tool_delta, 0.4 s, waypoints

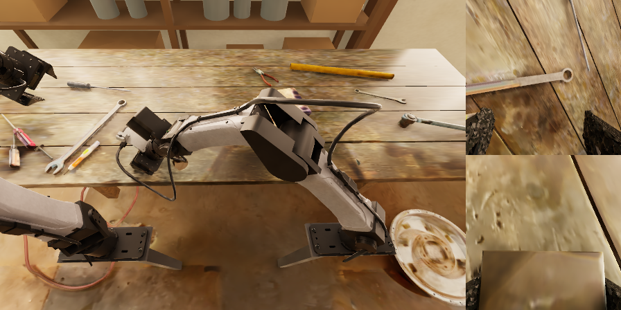R -274 538 329, -66 73 18, 27 0 96, 70. L -483 347 428, -14 83 55, 47 -43 77, 65. Camera 555, 1 84 54, 100 -1 0

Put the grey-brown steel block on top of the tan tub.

R578502452498523497459 L500500500500500500501
